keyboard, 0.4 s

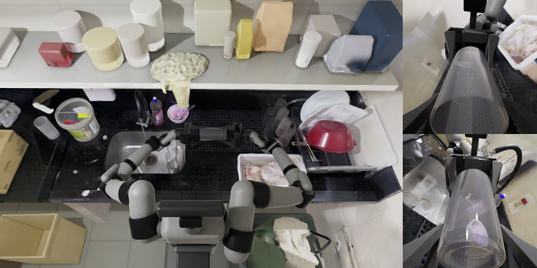R 94 1005 614, -98 11 14, 0 -76 65, 59. L 10 1006 616, 100 0 0, 0 70 -71, 61. Camera 1235, 0 85 52, 100 0 0

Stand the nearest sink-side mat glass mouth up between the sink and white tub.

R> w1 z24 L> d1 f2 s1 x40
